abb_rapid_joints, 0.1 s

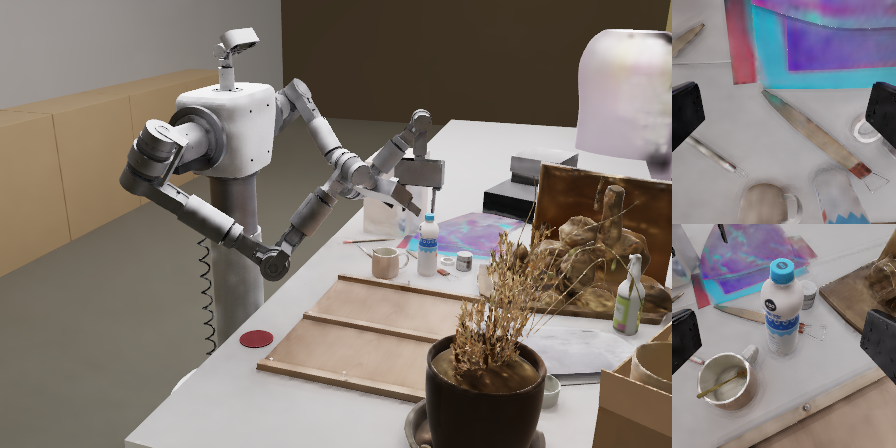R joints 147 -102 -112 -84 40 89 -17, 510 101 256, 37 71 -60, 89 -46 0, 94. L joints -131 -108 83 -103 29 139 -72, 486 419 148, 2 -1 -100, 100 -3 2, 94. Camera 937 -1682 868, -32 88 -34, 94 34 0
T_ROB_R: MoveAbsJ [146.7,-101.8,-112.1,-84.3,39.7,89.2,-17.2], vmax, fine, tool0;
T_ROB_R: g_MoveTo 93.8;
T_ROB_L: MoveAbsJ [-130.7,-108.2,82.8,-103.4,28.8,139.3,-71.7], vmax, fine, tool0;
T_ROB_L: g_MoveTo 93.9;

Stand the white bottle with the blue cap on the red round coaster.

T_ROB_R: MoveAbsJ [146.5,-102.0,-113.4,-82.7,40.4,86.3,-17.3], vmax, fine, tool0;
